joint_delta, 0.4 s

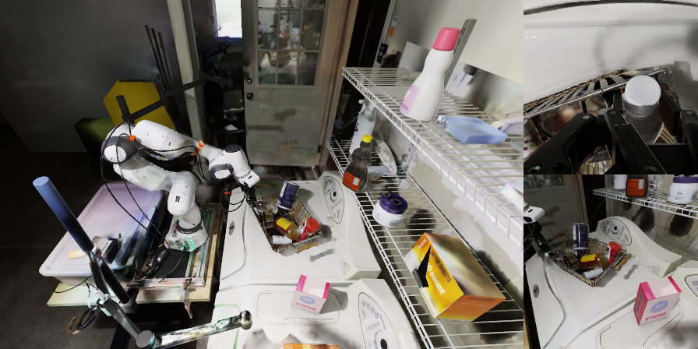R joints 3 -48 10 -174 5 142 12, 329 51 109, 26 -1 -97, 6 100 0, 35. Camera 333 -837 1004, 3 78 -63, 100 -4 0

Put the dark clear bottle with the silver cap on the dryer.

R496501490557500391489465
